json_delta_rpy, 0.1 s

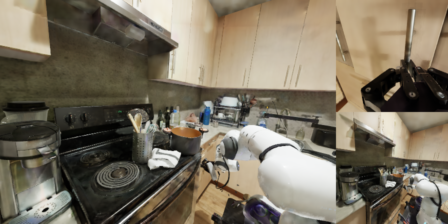R 665 472 297, 20 85 -49, 2 49 87, 13. Camera -376 149 967, 80 58 -17, 59 -80 6

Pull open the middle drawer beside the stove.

{"arm": {"position": {"x": -0.9, "y": -12.3, "z": 0.0}, "grip": 0.00}}
